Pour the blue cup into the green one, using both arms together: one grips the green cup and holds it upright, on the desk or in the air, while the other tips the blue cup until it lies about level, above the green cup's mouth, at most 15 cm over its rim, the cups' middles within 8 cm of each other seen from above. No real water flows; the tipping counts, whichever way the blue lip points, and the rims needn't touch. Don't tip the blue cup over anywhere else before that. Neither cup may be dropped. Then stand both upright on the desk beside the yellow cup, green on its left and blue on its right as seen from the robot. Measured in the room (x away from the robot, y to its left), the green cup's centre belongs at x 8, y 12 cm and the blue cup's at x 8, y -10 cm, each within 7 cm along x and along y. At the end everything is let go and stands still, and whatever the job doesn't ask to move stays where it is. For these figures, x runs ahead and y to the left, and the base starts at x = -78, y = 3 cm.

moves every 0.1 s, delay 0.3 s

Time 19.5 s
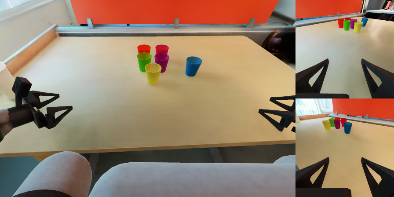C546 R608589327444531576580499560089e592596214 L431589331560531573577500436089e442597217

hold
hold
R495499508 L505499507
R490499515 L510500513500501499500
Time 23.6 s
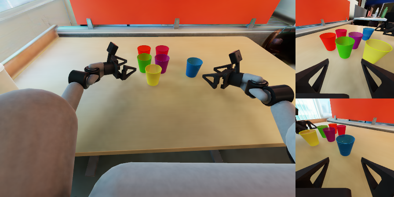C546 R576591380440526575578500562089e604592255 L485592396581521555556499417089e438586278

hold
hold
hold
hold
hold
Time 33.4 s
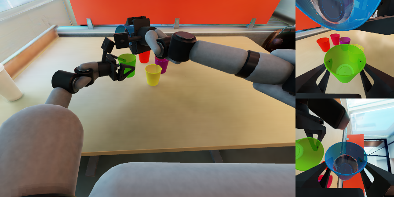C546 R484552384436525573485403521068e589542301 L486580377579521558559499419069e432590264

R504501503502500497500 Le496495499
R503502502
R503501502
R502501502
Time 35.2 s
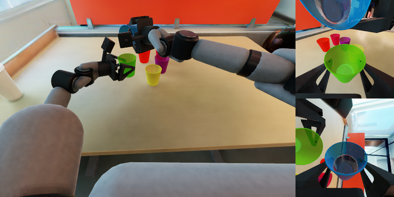C546 R488553388438526574494405529068e589545301 L486580377579521558559499419069e431590264

R501497504487505516500
R500497503487505516500
R500498501487505517500
R501498501487505517500
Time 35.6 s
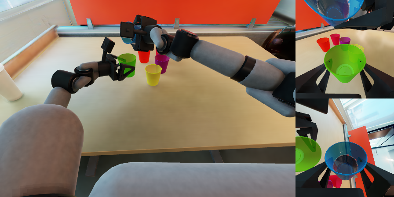C546 R490553391438527574516412546068e587552301 L486580377579521558559499419069e431589264

R503498501487505516500
R504498500487505516500
R504497498487505516500
R505498497487505516500 Le496495499
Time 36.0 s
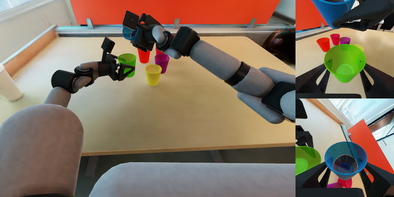C546 R492553392438527573537427558068e585559301 L486580377579521558559499419069e431589264

R507498497487505516500 Le495495499
R508498496487505516500
R509498495486505516500
R510498494486505516500
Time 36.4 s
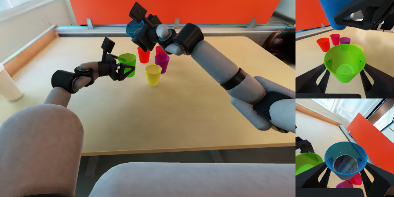C546 R495553392438526574555448565068e582567300 L486580377579521558559499419069e431589264

R513498494487505516500
R515499493487505516500
R524499491487505516500 L500500500
R530498489487504516500
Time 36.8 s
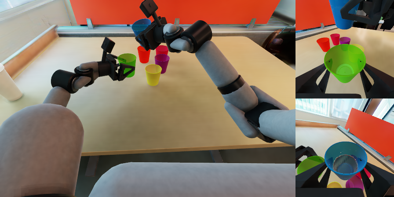C546 R500553391438526574569473568068e579575297 L486580377579521558559499419069e430589264

R533503489492503510500 L500502500
R531510488496501505500 L500503499
R532514488 L500505499
R523511493 L500504500
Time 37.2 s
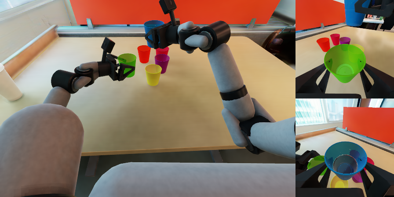C546 R512552388438525574576497565068e579583293 L486580377579521558559499419069e430588264

R518515493 L500507500
R519517491 L500509499
R527524491e526506474 L499511499
R518521493e520502481 L499509499
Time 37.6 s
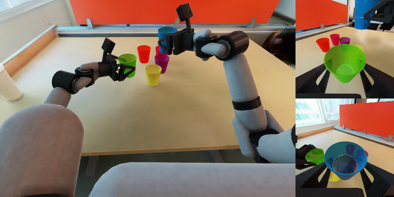C546 R522557385438526574576499565068e585587286 L487581377579520557559499419069e430589264

R513522493 L500508500
R513522493 L500509500
R518531493 L500512499500500501500e499499496
R513526495 L500509499e498498496
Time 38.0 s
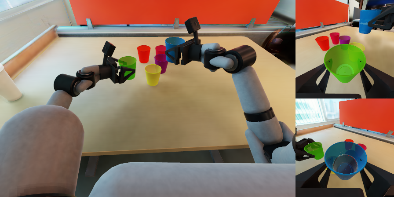C546 R530566382437526574576499565068e591590278 L486583377579520558559499419069e431589263

R507525497 L500509499
R504527498e508501486 L498510500
R504535497e508502484 L499513499
R504532497497500500500 L500511499
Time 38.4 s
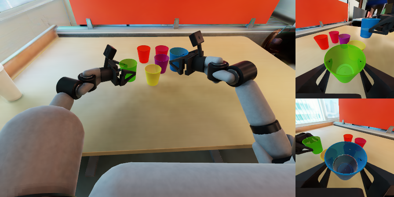C546 R535575380437525573576499565068e595593270 L487586377579520558559500419069e431589262

R502522498 L500508499
R500516499 L500507499
R498517498 L500508499
R499517498 L501508499
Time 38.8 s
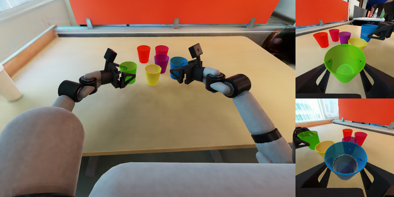C546 R537587380438526574576499565068e596594266 L486590378579521558559500420069e431590262

R499514499 L500506499
R499509499 L501504499501500500500
R498504499 L501503499
R498504499e504496499 L501504499
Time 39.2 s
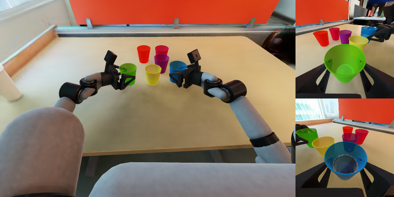C546 R536593380437526573576499565068e596595264 L486592378578521558560500420069e431590261

R498506498e504496499 L501505499
R501508499 L501506499
R500502500 L501505499
R500502499 L501504499
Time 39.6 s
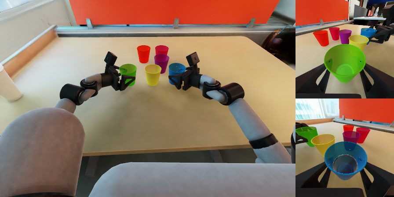C546 R536596380437526573575499566068e596595264 L486593378578521559560501420069e431591261

R499502499 L502504499
R499502499 L502503499
R499501499 L501503499
L501501499
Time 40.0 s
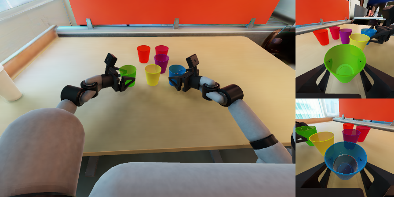C546 R536596380437526573575499566068e597594264 L486595378578521559560501420069e431591261

L501501499
L502500499
L502501499
hold
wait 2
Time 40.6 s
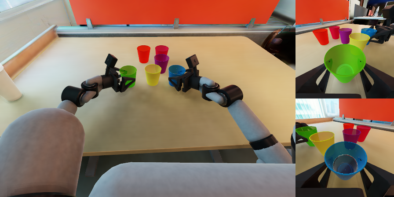C546 R536597380436526573575499566068e597595264 L486595378578521559560501420069e432591261

hold
hold
R500499500500500500521 L500499500500500500521
R500499500500500500521 L500499500500500500521
R500499500500500500515 L500498500500500500514
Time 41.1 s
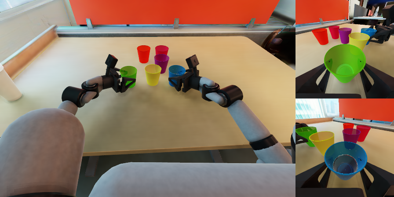C546 R536597380437526573575499566068e597595263 L486596377578521559560501420069e432591261

hold
hold
hold
hold
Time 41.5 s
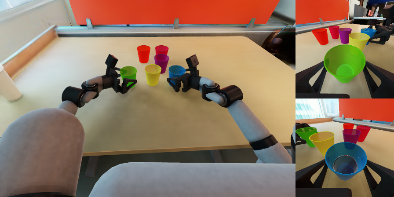C546 R536596380437525573575499566088e597595263 L486596378578520559560501420088e432592260

R506499493 L493498494
R511499487 L486498489
R518493480 L477491484
R521486476 L475483481
R518485477 L478483482
R517483475 L478481480
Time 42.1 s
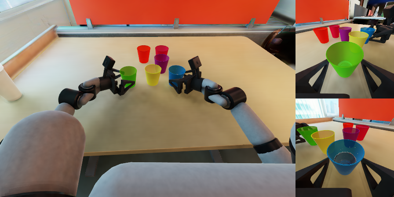C546 R540596376437525574576499565088e599594259 L481595374578520559560500420088e430591257

R520476473e519487479 L476474477
R514475480e517486488 L482473484
R504484489 L494481491
R500495495 L500492496
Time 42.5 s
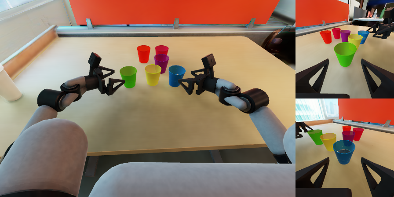C546 R549586367437524574576499565088e604593252 L471585367578520559560501420088e427590250

R501497499 L498494499
R501499499 L500497499
L500497499
L500497499
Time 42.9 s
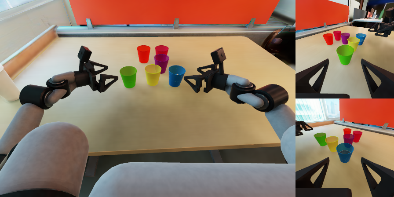C546 R550582364437525573575499566088e607590249 L469582365578520559560501420088e426589248

L500497500
L500497500
hold
hold
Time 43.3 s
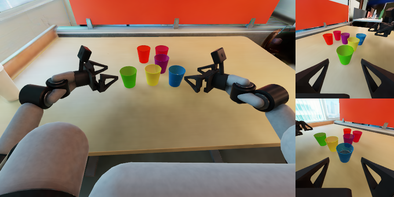C546 R550582364437525573575499566088e608590249 L469581365578521559560501420088e425588248

hold
hold
hold
hold
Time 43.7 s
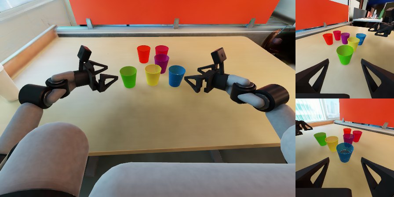C546 R550582364437526573575499566088e608590249 L469581365578521559560501420088e425588248

hold
hold
hold
hold
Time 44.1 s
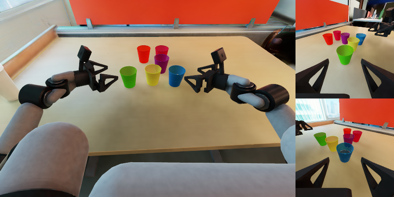C546 R550582364437526573575499566088e608590249 L469581365578521559560501420088e425588248

hold
hold
hold
hold
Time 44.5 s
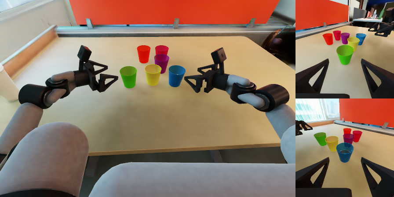C546 R550582364437526573575499566088e608590249 L469581365578521559560501420088e425588248

done
